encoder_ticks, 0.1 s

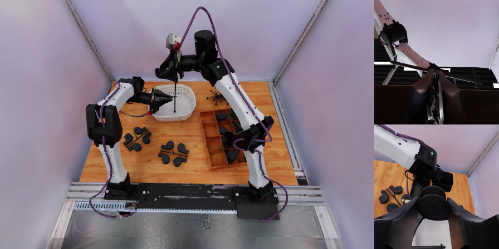R joints 34 127 146 -30 -53 -24, 400 119 405, 4 99 -12, 97 -1 26, 40. L joints -4 119 98 -69 80 -84, 379 101 259, -8 -98 -18, 99 -10 9, 4. Camera -110 -2 853, 51 3 -86, 2 -100 -2
2438,3491,3705,1710,1444,1774,40,1997,3397,3162,1262,2954,1088,4

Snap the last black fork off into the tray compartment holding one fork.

2406,3430,3644,1690,1418,1760,0,1997,3397,3162,1262,2954,1088,0
